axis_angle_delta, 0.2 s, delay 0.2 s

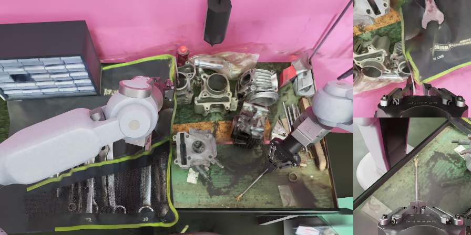R 296 -219 32, -31 39 -87, 79 61 -1, 4. L 537 47 186, 65 -23 -73, 33 94 0, 19. Camera 114 51 918, 39 -3 -92, -9 -100 0

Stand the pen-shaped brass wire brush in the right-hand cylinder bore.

right position: 0.0 0.2 0.2; rotation: 0.86 -0.30 0.41 0.3; gripper: 0.0
left position: -3.1 3.5 1.7; rotation: -0.37 -0.58 -0.73 0.6; gripper: 2.0
